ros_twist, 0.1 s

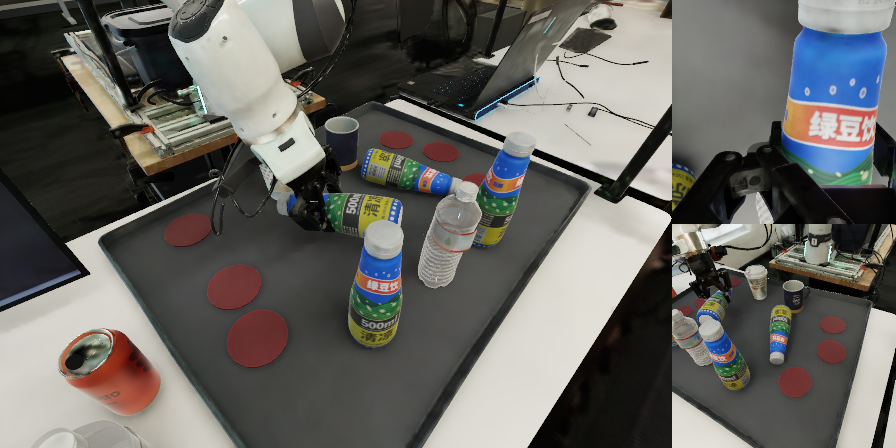R 614 -91 85, 13 37 -92, -53 81 25, 62. Camera 943 -350 477, -55 44 -71, 64 77 -1

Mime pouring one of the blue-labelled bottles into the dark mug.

twist: {linear: {x: 0.005, y: 0.052, z: 0.185}, angular: {x: -0.23, y: 0.02, z: -0.67}}
gripper: {position: 0.022}
